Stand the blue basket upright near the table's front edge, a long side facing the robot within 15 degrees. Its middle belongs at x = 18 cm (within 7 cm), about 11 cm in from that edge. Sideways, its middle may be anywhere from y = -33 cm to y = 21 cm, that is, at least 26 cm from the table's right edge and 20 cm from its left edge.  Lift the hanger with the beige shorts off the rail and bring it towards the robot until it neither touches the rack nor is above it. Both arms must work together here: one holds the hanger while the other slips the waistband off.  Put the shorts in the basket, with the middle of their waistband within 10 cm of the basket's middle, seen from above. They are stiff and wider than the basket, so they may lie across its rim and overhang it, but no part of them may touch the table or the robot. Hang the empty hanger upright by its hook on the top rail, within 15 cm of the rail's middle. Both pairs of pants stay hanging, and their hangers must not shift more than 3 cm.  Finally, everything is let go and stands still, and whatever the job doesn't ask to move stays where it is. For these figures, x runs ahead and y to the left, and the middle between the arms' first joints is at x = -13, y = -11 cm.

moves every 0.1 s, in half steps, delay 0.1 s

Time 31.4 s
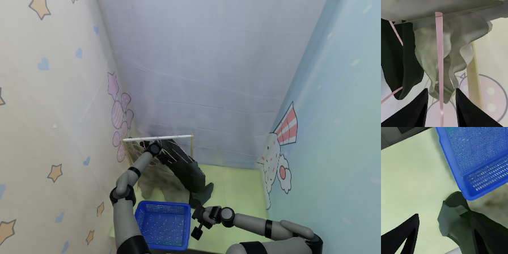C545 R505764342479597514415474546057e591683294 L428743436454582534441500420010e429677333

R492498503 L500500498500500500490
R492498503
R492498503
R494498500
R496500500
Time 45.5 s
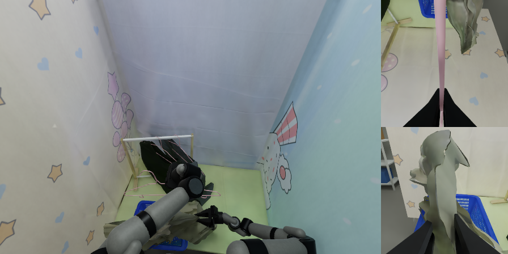C545 R497752340400506503503500600020e591692295 L469678346448585508487501401003e448625267

R500484504504498504490 Le512500495
R500484504504498504490
R500484504504498504490
R502486504
R502492502
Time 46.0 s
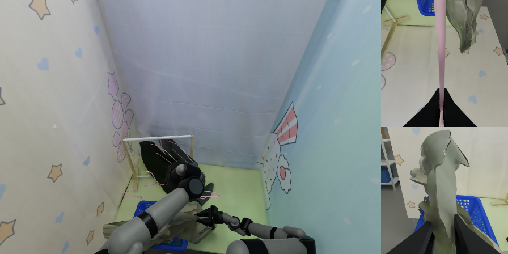C545 R497751340400505502502498600020e591693295 L469679345447584506488500401003e449625267

R502496502
R500496502
hold
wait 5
R500506500494500500490 L494510528500510504497
R500514502486498501490 L488520555503520508497
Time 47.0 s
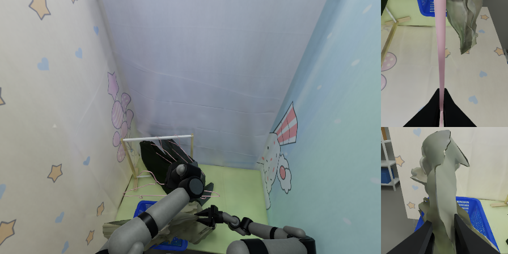C545 R497750340400504501501498600020e591693295 L469678346447584508486501401003e449625267

R500520502484498499490 L480528567503524510497
R500526500484498499490 L478530566503522510497
R498526498484498499490 L482528569503524510497
R498524500484498499490 L482528567503524510497
R498522500482498499490 L482530567503524508497
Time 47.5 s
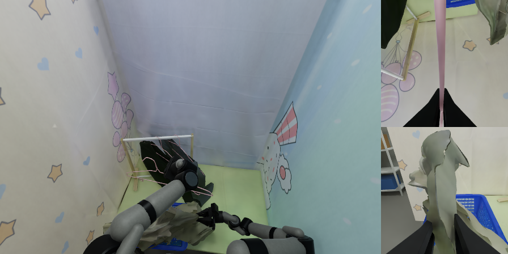C545 R498753341400503500500510599020e590694296 L466684362444580522466502406003e447625275

R498522500482498499490 L482528567503524508497
R498524498484498499490 L482528565503524510497
R498524498484498499490 L482530565503524510497
R498524500482496497490 L482530567503524510497
R498522500484496497490 L482530567503522508497
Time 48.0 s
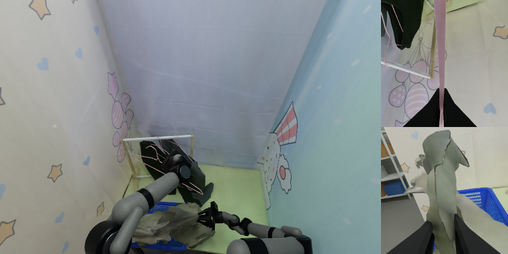C545 R498758341400503498499523597020e590696297 L462690379445574538446502416003e446627284

R496522502484498499490 L482538561500518506497
R498524502484498499490 L484544559500514506497
R498524500482498499490 L482548555500512506497
R498522502484498497490 L483556551498508502497
R498520506484498497490 L485560547e488530559
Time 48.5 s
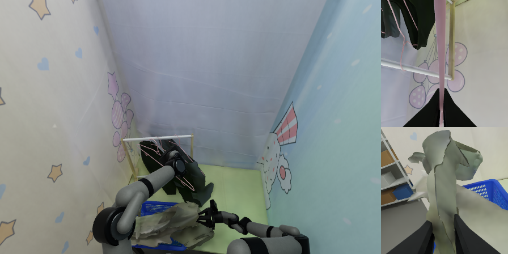C545 R498761343400503497498536593020e589698298 L458699394448571547435501424003e445631295

R499520508484498499490 L485564545e488534563
R498514504488498499490 L490548529
R498516502488498499490 L484540531
R498518502486496497490 L481542541
R498520506484498497490 L475558548
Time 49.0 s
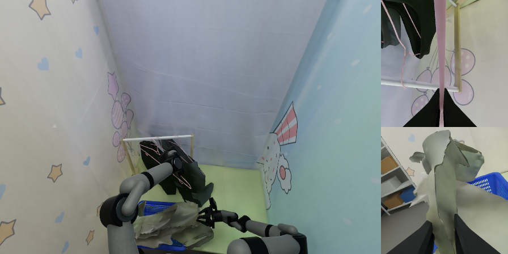C545 R498764344400503495497546589020e588700299 L455711404448572546434501425003e444637306

R498514502490498499490 L484546527
R498514504490498499490 L476538528502500504497
R498516506486498499490 L464534538507500508497
R498520506484498499490 L455544547507500510497
R498516502488498499490 L467542524502500506497e482532529
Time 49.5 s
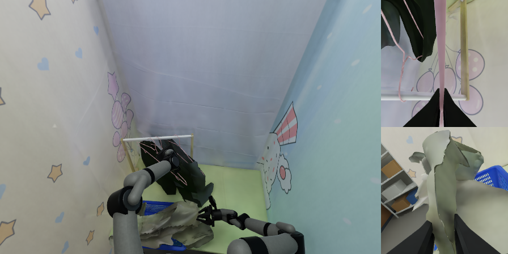C545 R498767347400503494496554584020e587701301 L449720414446569548434501425003e444644315

R498516502488498499490 L470534526504504506497e478532526
R498516504486498499490 L462532535506504506497
R498518506484498497490 L443536544507502508497
R498516502488498499490 L456532527504500506497
R498516504488498499490 L462526527502504504497
